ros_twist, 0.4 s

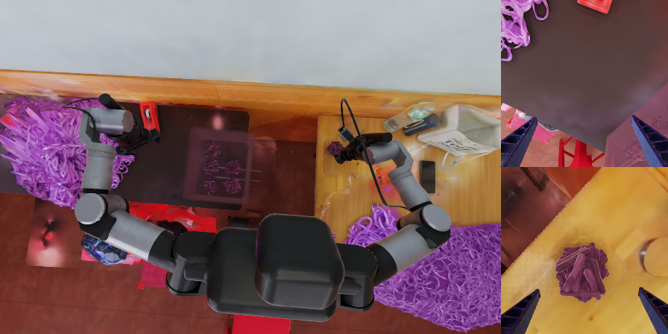R 427 -345 61, 25 20 -95, 71 -70 4, 103. L 337 515 199, -7 4 -100, 55 -83 -7, 102. Camera 195 70 1154, 10 1 -100, 8 -100 0

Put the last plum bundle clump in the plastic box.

right_twist: {linear: {x: -0.004, y: 0.008, z: -0.064}, angular: {x: 0.07, y: -0.01, z: 0.03}}
right_gripper: {position: 0.103}
left_twist: {linear: {x: 0.000, y: 0.000, z: 0.000}, angular: {x: 0.00, y: 0.00, z: 0.00}}
left_gripper: {position: 0.103}
